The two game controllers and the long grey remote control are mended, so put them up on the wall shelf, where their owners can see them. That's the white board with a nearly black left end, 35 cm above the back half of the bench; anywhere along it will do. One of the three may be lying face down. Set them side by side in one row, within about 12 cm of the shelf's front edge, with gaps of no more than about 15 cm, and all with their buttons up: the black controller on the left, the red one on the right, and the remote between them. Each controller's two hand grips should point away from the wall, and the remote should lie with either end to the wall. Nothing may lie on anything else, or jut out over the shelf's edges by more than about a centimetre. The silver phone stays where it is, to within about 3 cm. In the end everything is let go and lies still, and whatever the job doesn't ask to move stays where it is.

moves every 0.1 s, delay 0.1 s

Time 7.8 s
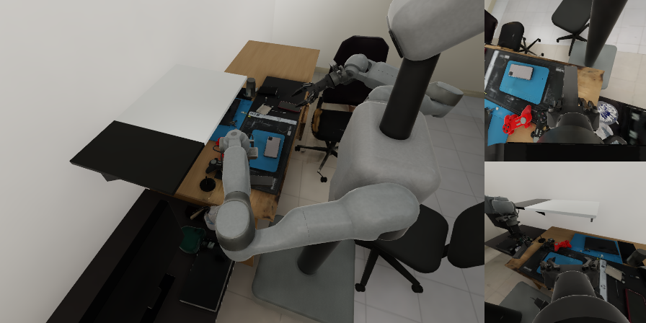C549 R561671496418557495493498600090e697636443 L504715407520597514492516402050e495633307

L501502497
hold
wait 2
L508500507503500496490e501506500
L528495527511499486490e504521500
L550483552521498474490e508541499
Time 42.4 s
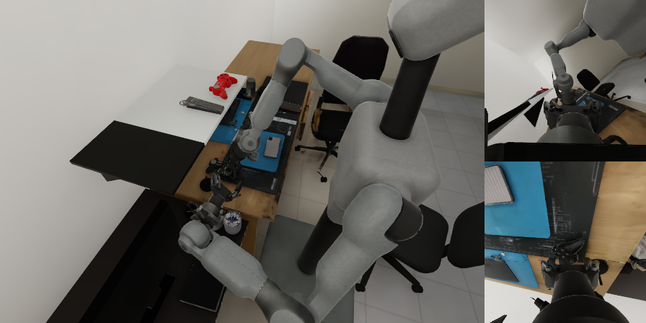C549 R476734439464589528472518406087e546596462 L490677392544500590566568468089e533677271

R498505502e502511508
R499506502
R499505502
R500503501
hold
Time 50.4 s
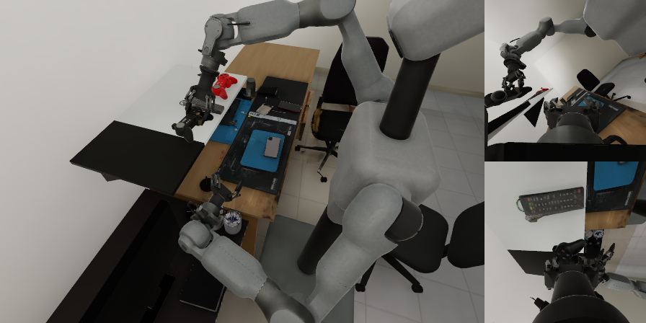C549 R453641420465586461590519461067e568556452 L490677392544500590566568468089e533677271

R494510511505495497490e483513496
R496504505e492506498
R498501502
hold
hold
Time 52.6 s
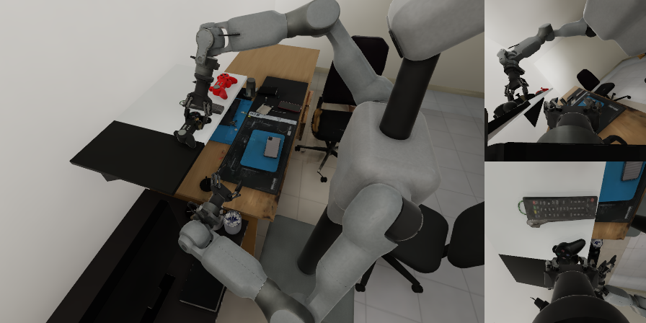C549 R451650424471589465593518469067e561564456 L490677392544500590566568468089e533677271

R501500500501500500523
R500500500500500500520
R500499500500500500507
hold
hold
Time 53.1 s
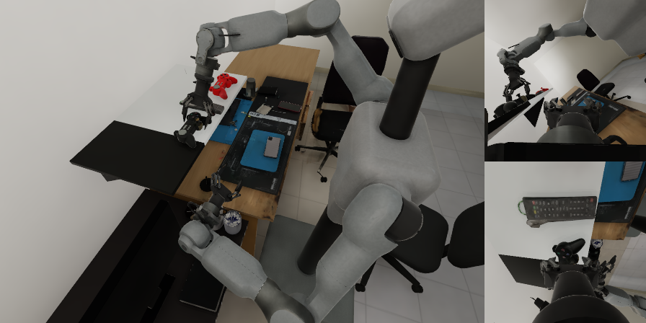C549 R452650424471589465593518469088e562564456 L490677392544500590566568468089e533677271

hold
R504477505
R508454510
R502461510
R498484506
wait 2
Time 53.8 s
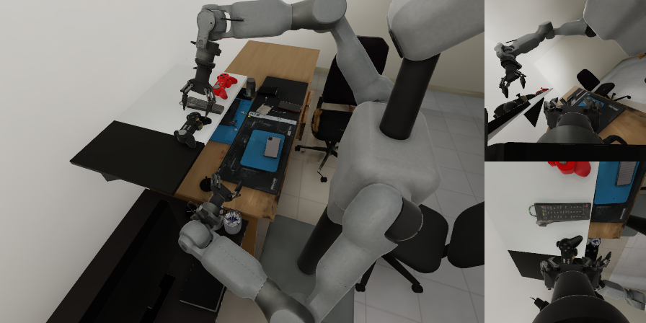C549 R453638427471589465593518469088e566560455 L490677392544500590566568468089e533677271

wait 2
R507497498e506496501
R522487493e521486505
R541474486499501500500e541475509
R556467480e557470511
R563469476e563472510
R559476478500498502500e557479509
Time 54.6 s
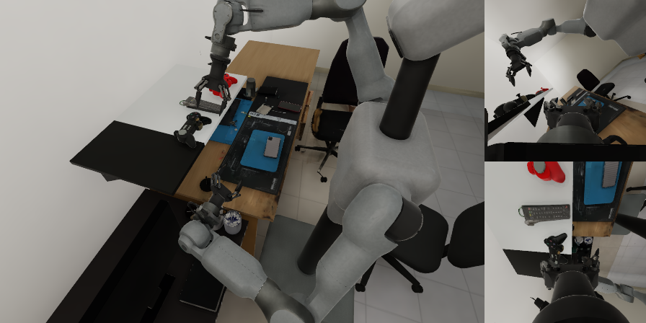C549 R471631421472589465593516467088e579553458 L490677392544500590566568468089e533677271

R541485485e540488506
R518492493e519495503
R504497498
hold
hold
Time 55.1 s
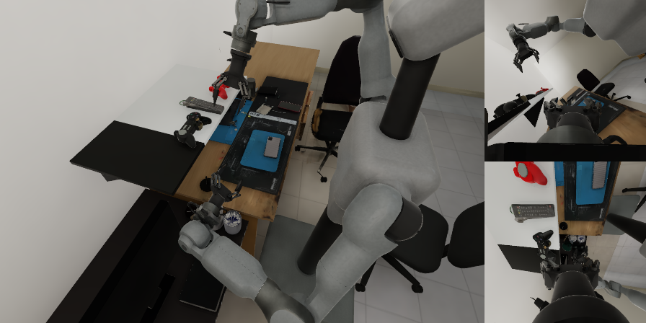C549 R484626416471589465593518469088e594548460 L490677392544500590566568468089e533677271

hold
hold
hold
hold
hold
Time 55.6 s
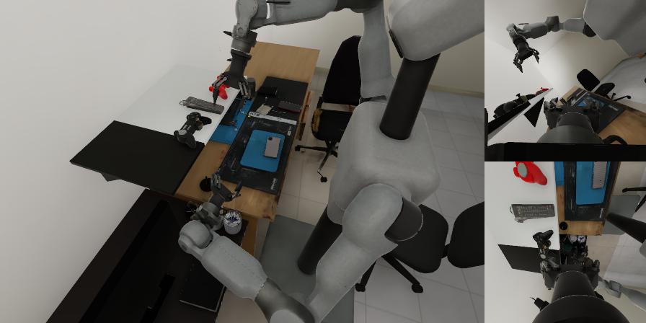C549 R484626416471589465593518469088e594548460 L490677392544500590566568468089e533677271

hold
hold
hold
hold
hold
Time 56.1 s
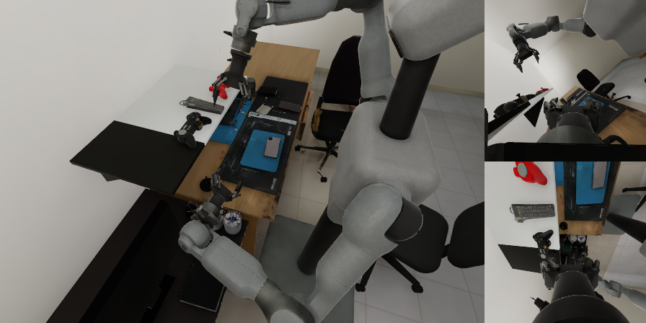C549 R484626416471589465593518469088e594548460 L490677392544500590566568468089e533677271

done
